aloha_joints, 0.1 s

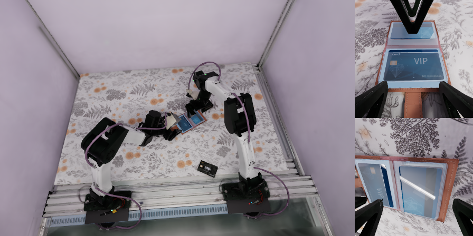R joints 18 133 110 -70 -15 -11, 401 -130 37, -13 23 -96, 46 -85 -27, 92. L joints -36 116 48 31 22 16, 343 -19 16, 38 -74 -55, -89 -46 1, 70. Camera -119 -12 912, 50 -1 -87, -7 -100 -2
[-0.625, 2.020, 0.837, 0.542, 0.388, 0.277, 0.75, 0.318, 2.316, 1.922, -1.229, -0.267, -0.197, 0.99]

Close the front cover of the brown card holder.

[-0.622, 2.032, 0.838, 0.545, 0.389, 0.278, 0.75, 0.344, 2.323, 1.880, -1.189, -0.265, -0.173, 1.00]
